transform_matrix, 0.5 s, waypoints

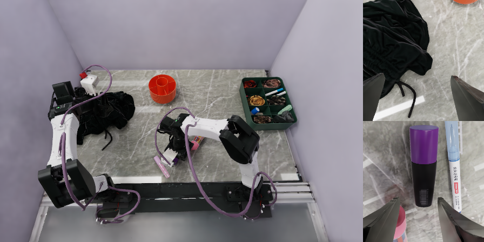R 199 -10 32, -20 8 -98, 46 89 -2, 51. L 332 335 217, 73 -33 -60, -32 -94 12, 86. Camera -175 11 956, 50 -2 -86, -1 -100 2
right matrix: -0.865 0.462 -0.198 0.199 0.456 0.887 0.077 -0.010 0.211 -0.024 -0.977 0.032; gripper: 0.051
left matrix: 0.601 -0.323 0.731 0.332 -0.102 -0.938 -0.330 0.335 0.792 0.124 -0.597 0.217; gripper: 0.086

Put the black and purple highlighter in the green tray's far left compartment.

right matrix: -0.861 0.478 -0.173 0.207 0.469 0.879 0.091 -0.008 0.196 -0.003 -0.981 0.018; gripper: 0.052
left matrix: 0.601 -0.324 0.731 0.332 -0.104 -0.938 -0.331 0.334 0.793 0.123 -0.597 0.217
